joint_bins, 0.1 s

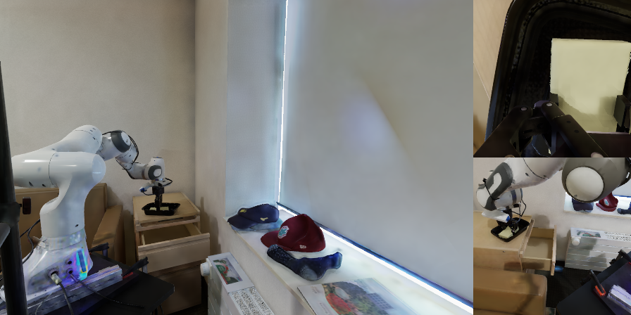R joints 40 70 -25 -64 30 128 62, 689 314 -1, 0 1 -100, 80 60 1, 57. Camera -366 -812 543, 88 46 -13, 47 -88 1

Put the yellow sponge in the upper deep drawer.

130 122 126 123 128 126 127 49
